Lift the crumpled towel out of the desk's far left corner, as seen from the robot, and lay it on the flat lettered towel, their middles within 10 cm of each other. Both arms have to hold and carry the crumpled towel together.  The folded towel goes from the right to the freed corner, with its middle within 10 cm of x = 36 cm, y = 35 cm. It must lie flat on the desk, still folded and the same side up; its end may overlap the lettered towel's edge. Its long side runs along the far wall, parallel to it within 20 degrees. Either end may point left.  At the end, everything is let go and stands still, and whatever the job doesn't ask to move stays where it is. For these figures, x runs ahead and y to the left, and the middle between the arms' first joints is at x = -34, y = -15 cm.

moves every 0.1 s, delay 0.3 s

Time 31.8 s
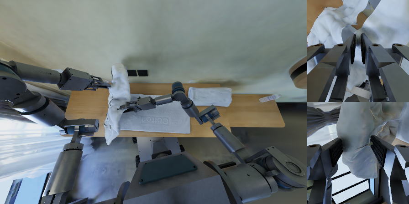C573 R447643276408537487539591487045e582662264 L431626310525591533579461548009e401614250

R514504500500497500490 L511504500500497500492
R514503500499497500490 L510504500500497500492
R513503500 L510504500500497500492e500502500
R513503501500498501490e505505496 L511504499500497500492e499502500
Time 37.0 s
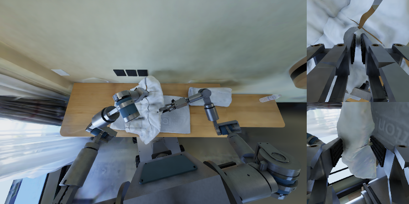C573 R509679280412537471540592495044e623678245 L487664310518591537569461561009e418631250

R510510500 L510509501
R508508500 L508508501
R509509500 L508508502
R510510500 L510509502
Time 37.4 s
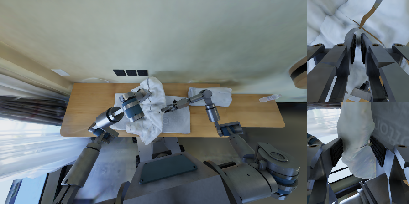C573 R512682280412536471539592495044e626678243 L491667311519591537569461561009e420632250

R510510500 L510510502
R510510501 L510510501
R510511501 L510510501
R510511500 L510510502
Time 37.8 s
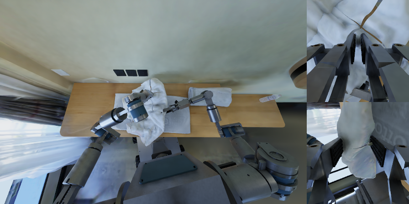C573 R517687280412536471539592495044e628678241 L495672311519591537569461561009e422634249

R510511500 L510509502
R507507500 L507506501
R506507500 L507507501
R508510500 L508509502
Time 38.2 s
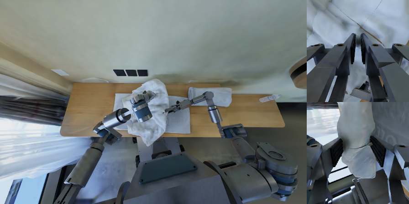C573 R520690280411536471539592495044e630679239 L498676311519591537569461561009e424636249

R509511500 L509509502
R508510500 L509508501
R508509500 L508508501
R507508500 L507507502
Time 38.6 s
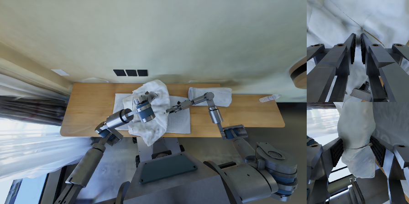C573 R524694281411536471539592495043e632679238 L502680312519591537569461561009e427637248

R506507500 L506506502e509506497
R505506500 L505505501e509506497
R504505500 L505504501
R504505500 L504504501
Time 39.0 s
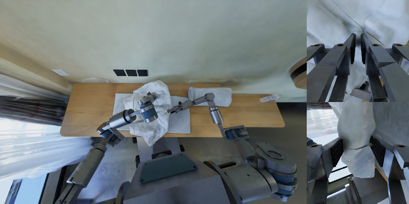C573 R527698281411536471539592494043e634679237 L505683312519591537569461561009e429638247

R504505500 L504504501
R504505500 L504504501
R503504500 L503503501
R502504500 L503503501
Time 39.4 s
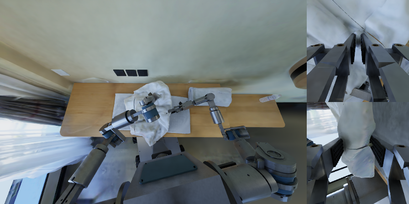C573 R528699281411536471539592494043e634678236 L507685312519591537569461561009e431640246

R502504500 L503503501
R502503500 L503502501
R502503500 L502502501e507504497
R502503500 L502502501e506504497
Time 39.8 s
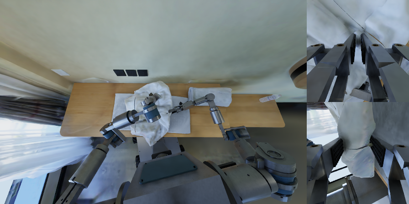C573 R530701281411536471539592493043e635678236 L508687312519591537569461561009e432640246

R502503500 L502502501
R502503499 L502501501
R501502499
R501502500 L501501501
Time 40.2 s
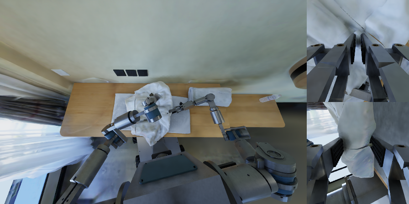C573 R530702281411536471539592493043e635678236 L509688312519591537569461561009e433642245

R502503500 L501501501
R502503500 L502501501
R501503500 L502501501
R501503500 L502502501
